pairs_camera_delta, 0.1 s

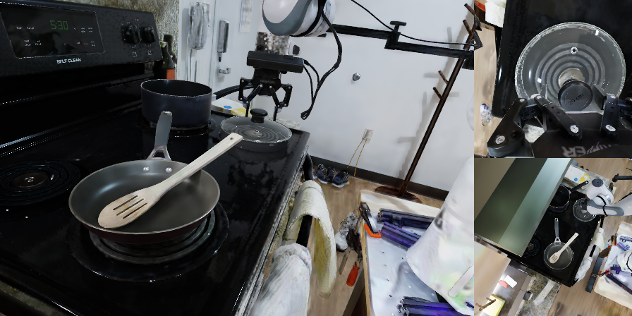R 67 -116 791, -12 89 43, -99 -13 0, 74. Camera 300, 12 -89 -44

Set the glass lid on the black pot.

position x=-5 y=+0 z=+4 rotation rx=+0.2 ry=+0.0 rz=+0.0 grip=-41
